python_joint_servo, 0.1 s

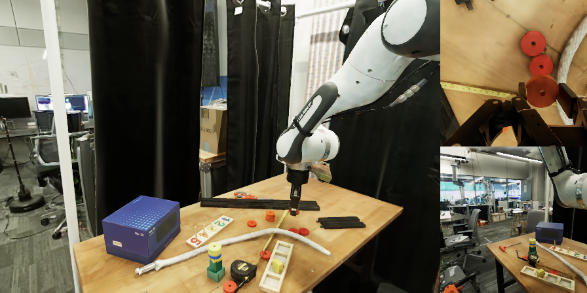R joints -32 20 3 -125 0 147 -55, 498 -277 88, 2 0 -100, -43 90 -1, 36. Camera 123 463 531, 69 -68 -25, -70 -71 -1
arm.servo_j([-0.564, 0.355, 0.054, -2.176, -0.007, 2.565, -0.952])
arm.gripper.move(0.036)

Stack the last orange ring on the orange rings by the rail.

arm.servo_j([-0.522, 0.491, 0.056, -1.940, -0.022, 2.440, -0.895])
arm.gripper.move(0.000)
